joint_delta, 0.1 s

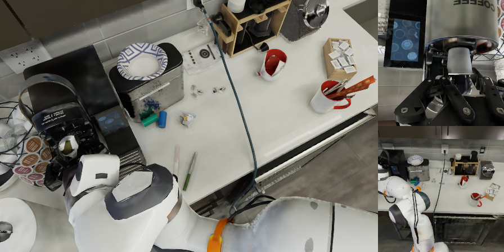R joints 23 18 20 -94 -82 149 86, 650 498 340, 87 18 -45, -22 98 -3, 44. Camera 334 342 902, 39 -19 -90, -43 -90 0

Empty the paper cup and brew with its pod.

R493486504489523509493460
